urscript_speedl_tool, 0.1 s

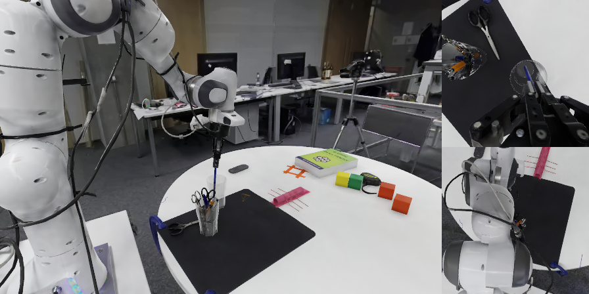R -33 396 837, -14 99 -4, -3 4 100, 7. Camera 579, -1 37 93, 100 3 0

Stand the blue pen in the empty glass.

speedl(in_tool([0.000, 0.000, 0.000, 0.00, 0.00, 0.00]), a=5)
rq_move(255)
